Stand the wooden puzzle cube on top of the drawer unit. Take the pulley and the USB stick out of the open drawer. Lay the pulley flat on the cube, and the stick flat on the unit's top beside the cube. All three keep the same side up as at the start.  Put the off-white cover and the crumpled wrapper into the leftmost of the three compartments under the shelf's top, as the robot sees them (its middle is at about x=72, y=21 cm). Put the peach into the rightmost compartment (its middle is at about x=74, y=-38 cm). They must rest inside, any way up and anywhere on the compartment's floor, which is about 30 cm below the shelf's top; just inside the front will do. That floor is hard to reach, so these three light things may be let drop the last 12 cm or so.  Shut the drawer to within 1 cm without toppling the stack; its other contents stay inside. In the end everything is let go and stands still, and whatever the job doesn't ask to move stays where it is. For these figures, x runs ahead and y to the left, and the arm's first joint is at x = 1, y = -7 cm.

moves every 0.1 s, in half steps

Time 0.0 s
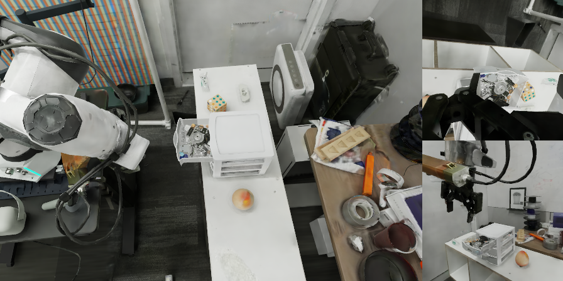C563 R446658330502594535470467589087e334561336

R523520494500504494500
R544542487500508486500
R582576476500514477500
R607604470502518469500
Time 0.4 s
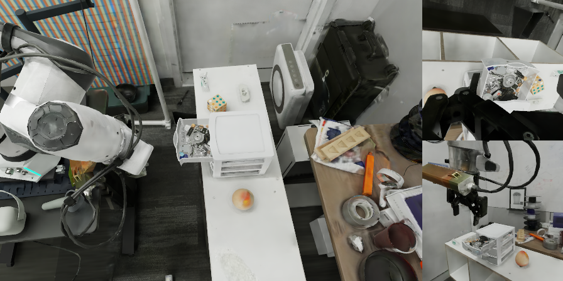C563 R453663327511593534472470591087e338561336

R625624466501520465500
R634634460500522463500
R638638456498522462500
R639636454497522463500
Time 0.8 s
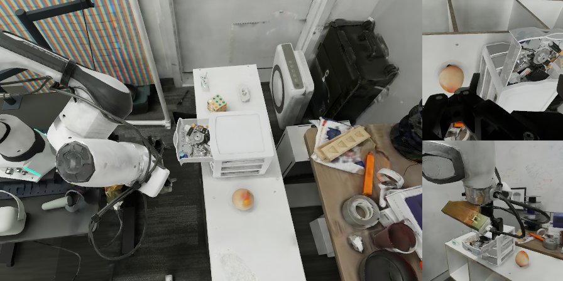C563 R471681323533588534478472594087e356562338

R604600459494516475500
R611594455491516475500
R589560466493510479500
R607572465494514472500
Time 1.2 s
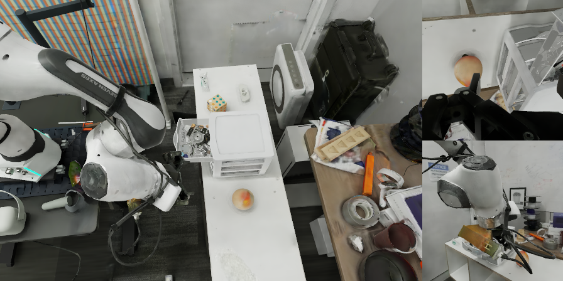C563 R482694319545584530483475595087e374566342

R623590460493516468500
R642614452492520462500
R648630449492520465500
R649638450493520468500
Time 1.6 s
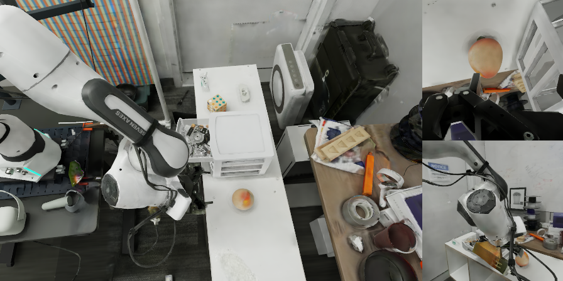C563 R500708314563574523490478597087e393578344

R631618466495514476500
R616596479496508482500
R582558488496504487500
R556526491496502490500
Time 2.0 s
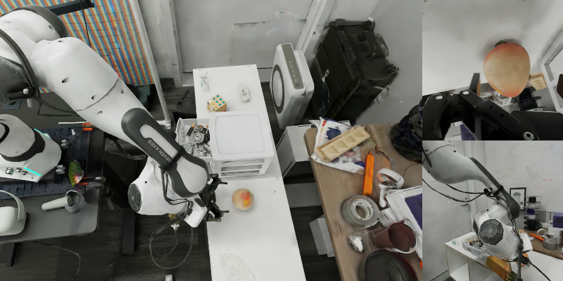C563 R512723312569570519494480598087e407592345

R537504494497500492500
R524492493497500494500
R518490493
R514492494
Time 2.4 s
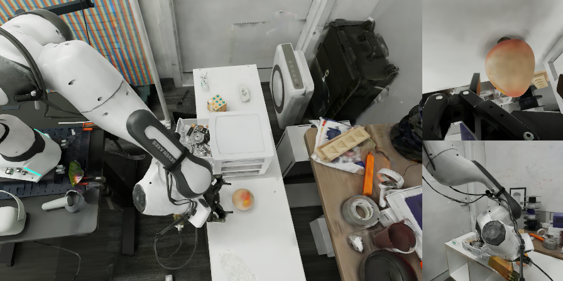C563 R515723311570569518493481598087e409594345

R510496496
R506500497
hold
hold
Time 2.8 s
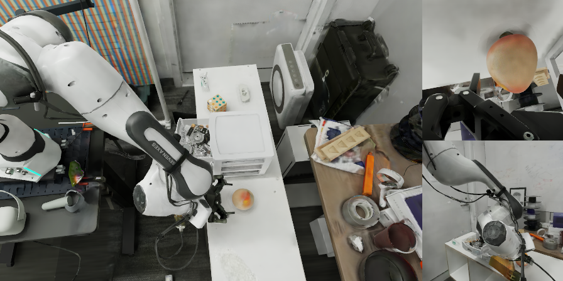C563 R516723311571568518493481598087e409594344

hold
hold
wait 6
R516506504501500499500
R533512507
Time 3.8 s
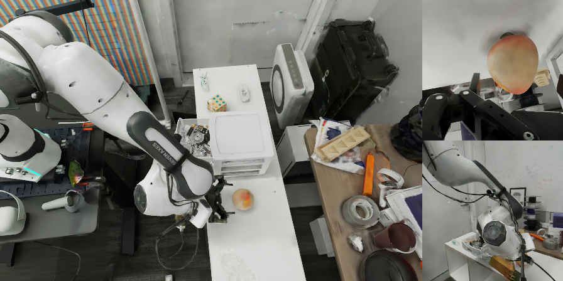C563 R517723311571568518493482598087e409595344

R548528511
R555544512
R558554512
R557560511
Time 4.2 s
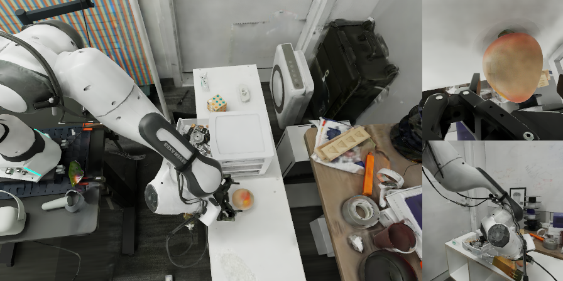C563 R523726313571568518492482598087e412600345

R551552505
R544542504
R531526500
R521512495
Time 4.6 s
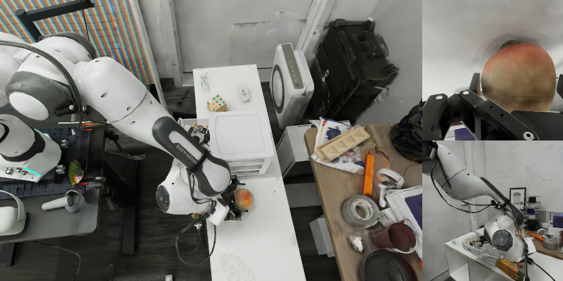C563 R528734315571568519491482598087e417608345

R511506497501504501460
R503502497501502501460
R501502499501502501460
R500502500503502500460
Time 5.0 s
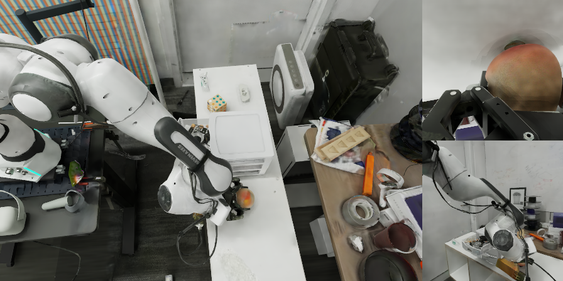C563 R529734314571568518492483598070e417609345

R499502499503502503460
R499502499501502501460
R486478492503504503460
R473456485501504504490
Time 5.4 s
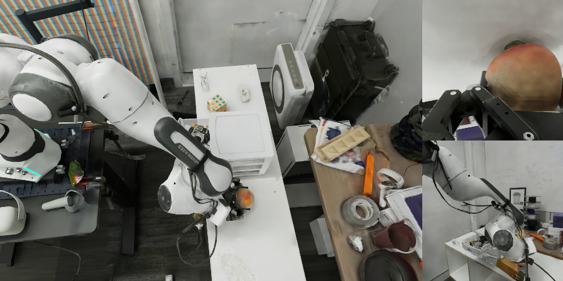C563 R529734314571568517493483598070e417608345

R426452461502510507490
R380452442502512510490
R338460428502516513490
R315466423503516514490
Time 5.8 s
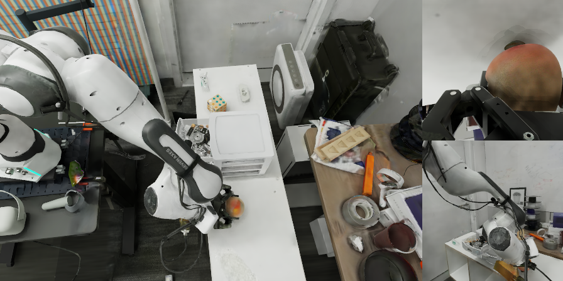C563 R517732304568572511502484599070e413602344

R305468425502516513490
R304468429503516511490
R310484434503516506490
R317500439504516501490
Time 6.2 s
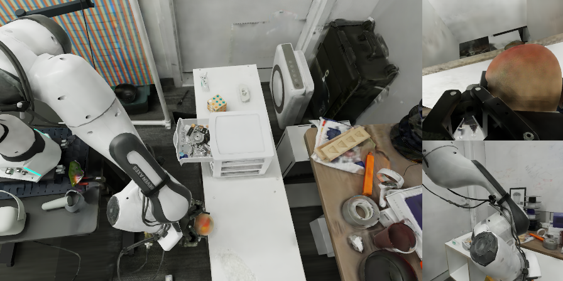C563 R491732289563578502513486598070e407593340

R359550458504510490490
R399594474505506480490
R457630492504502473490
R499656499502500472490
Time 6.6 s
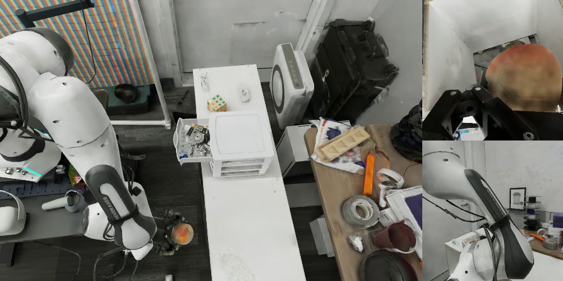C563 R476745285570572500518482597070e409597335

R538662504501498476490
R567660506500496480490
R592650503498496482490
R605640502500496483490
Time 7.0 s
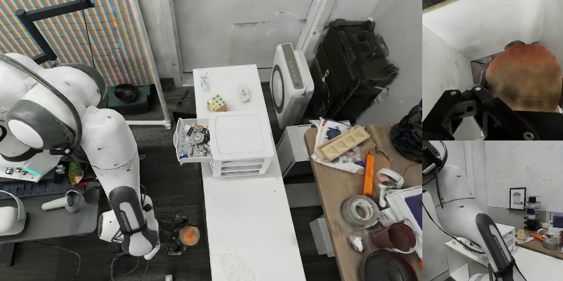C563 R481765286575566501516480597070e419616333

R610626499498496484490
R607616496500496486490
R607606493498498487490e504642465
R605602493498498490490e494640460
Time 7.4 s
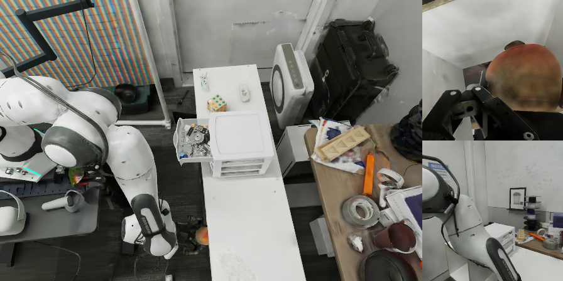C563 R497784289579561502513479597070e422639331

R607596490498500493490
R609592486498500493490
R600584489498500493490
R589578495498500493490e459648471
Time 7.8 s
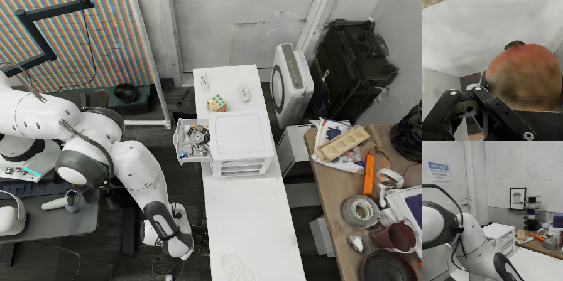C563 R510796289581559502513479597070e420656328

R562556496e466610475
R541534492
R524514487
R517504488497494500490
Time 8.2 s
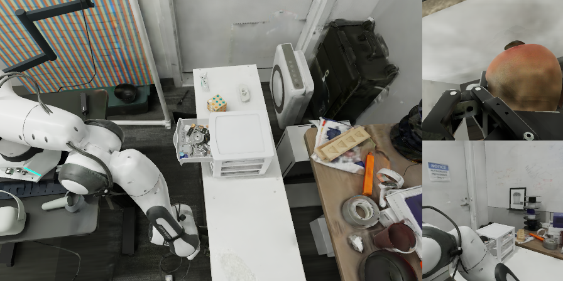C563 R516802288582557500515478596070e417667325

R513498496497494500518
R510498501497494500518
R506498503500496500518
R500502503500496500511
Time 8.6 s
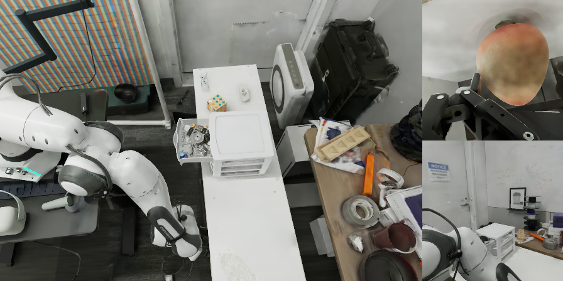C563 R517802288582557501513480597087e416669325

R496502501
R497502500
hold
hold
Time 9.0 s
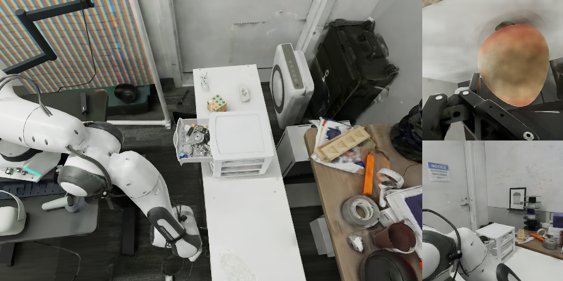C563 R517802288582558502512480597088e416669325

hold
hold
hold
hold
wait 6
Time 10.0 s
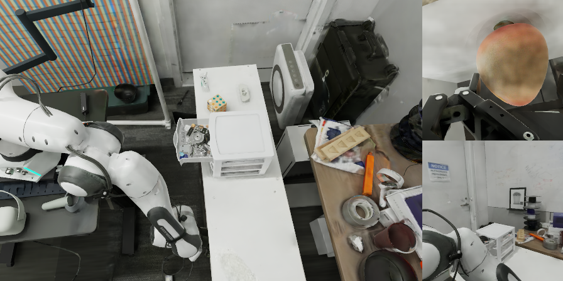C563 R517802288582557502512479597088e416669325

hold
R477486500
R456470499
R433452497
R419434491e522368469
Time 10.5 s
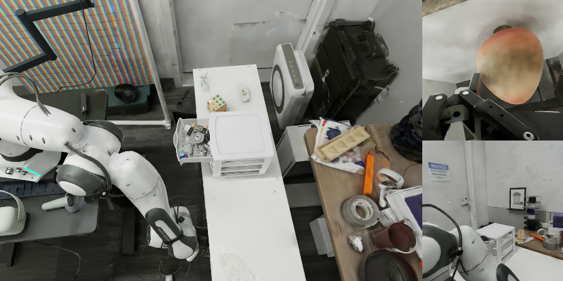C563 R513801288582557504511478597088e417664324

R404408487497502506500e519338469
R394388489496502507500
R385368497497502509500
R380356506497500511500
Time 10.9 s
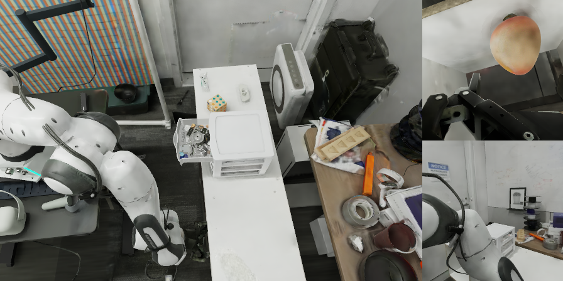C563 R502790284581559502513479597088e419646320

R373338510499500513500
R366322512497498514500
R367306510497498520500e451270530
R370296510496498524500e433268543
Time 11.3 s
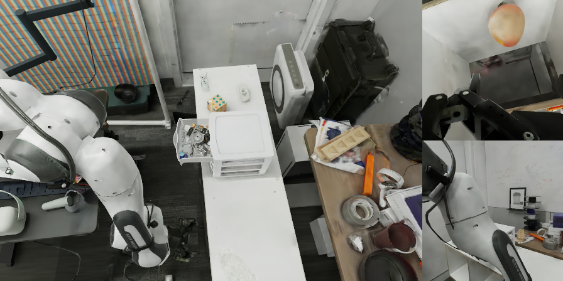C563 R487770283576565503513480597088e416621320

R387288516496500535500
R403284525498502545500
R425278536498500551500
R441286543496500550500
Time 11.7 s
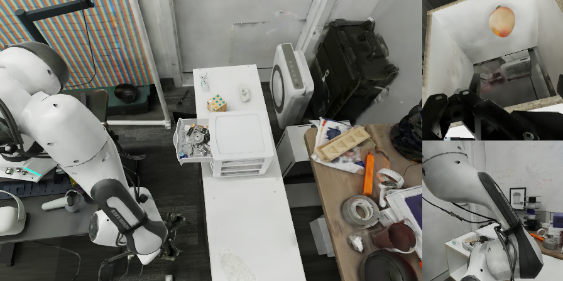C563 R477743284560580503515484598088e406594327

R455336537496502535500
R461356546498502528462
R459404539497502520462
R461408540499500521466
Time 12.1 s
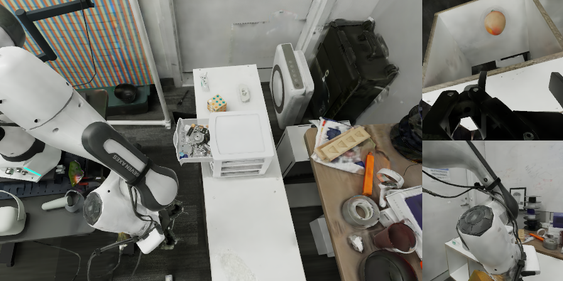C563 R475722288548588503516488598068e393579333

R467416537497502517476
R474396553497500517486
R477406553496500513500
R478392562497500511500
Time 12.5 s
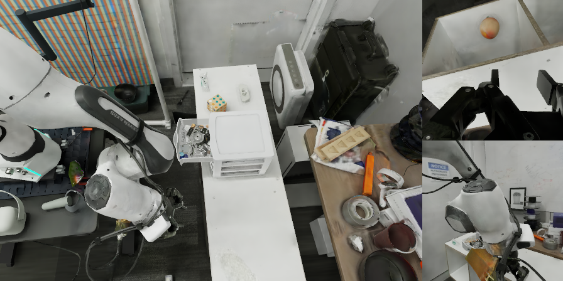C563 R476711294539592503514491599049e385573337

R475408557497500509500
R478408574499498510500
R477430572502498510500
R481424596503496514500
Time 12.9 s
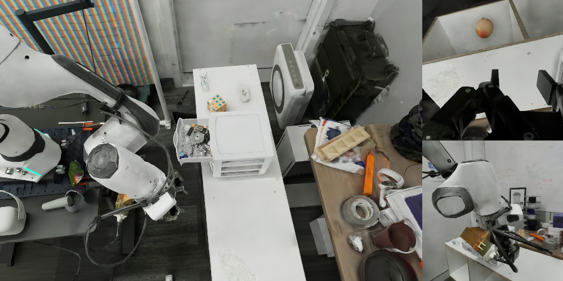C563 R476699303533594500512496599049e375567341

R480440578503498511500
R486444609502494518500
R489448637502490524500
R496458667499486530500
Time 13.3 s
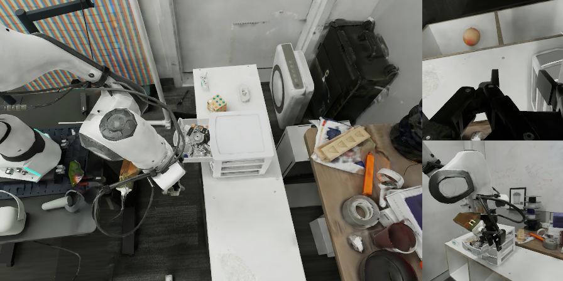C563 R476692320523597501507498600049e368564342

R509464682499486533500
R516488684498486531500
R522510678496484533500
R519548633496488527500
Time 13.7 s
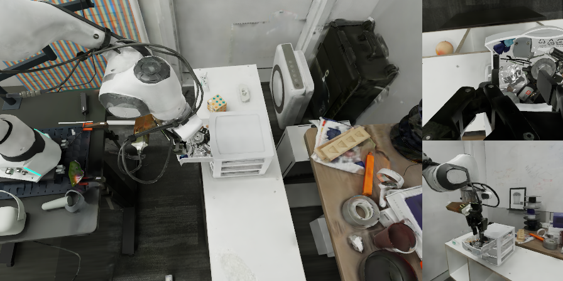C563 R476690348508600502498499600049e369565347

R520580592495492523500
R513590544496498516500
R509586517499500510500
R502560507
